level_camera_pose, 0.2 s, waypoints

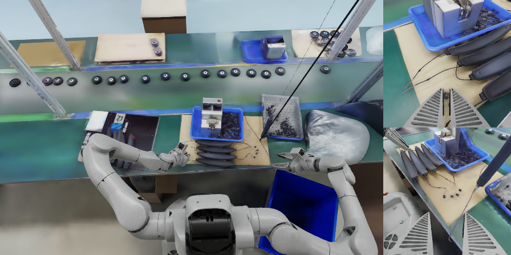R 449 1241 477, -50 77 39, 61 0 79, 69. L -53 1320 551, 29 83 47, 85 0 -53, 12. Camera 1341, -2 87 49, 100 2 0
R612810369450577539561500579069 L487830388529583547585500447012

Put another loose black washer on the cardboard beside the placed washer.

R612810369450577539561500579070 L487830388530583547585500447012
